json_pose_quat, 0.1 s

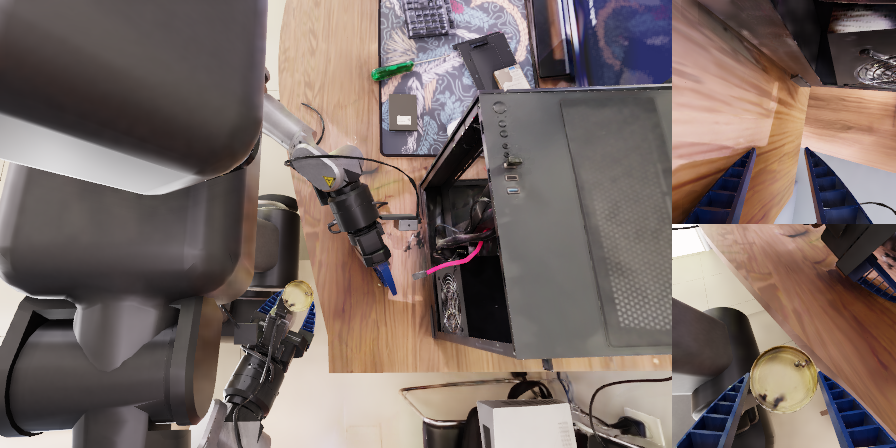R 87 -153 4, 30 76 -58, 93 -37 0, 68. L 288 -123 31, 39 -82 -43, 18 -39 90, 48. Camera 176 -172 812, 0 23 -97, 100 -2 0
{"right": {"position": [0.087, -0.153, 0.004], "rotation": [0.259, -0.736, -0.496, -0.381], "gripper": 0.068}, "left": {"position": [0.288, -0.123, 0.031], "rotation": [0.521, 0.825, 0.183, 0.120], "gripper": 0.048}}

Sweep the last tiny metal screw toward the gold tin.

{"right": {"gripper": 0.058}, "left": {"position": [0.275, -0.131, 0.031], "rotation": [0.525, 0.831, 0.151, 0.100], "gripper": 0.050}}
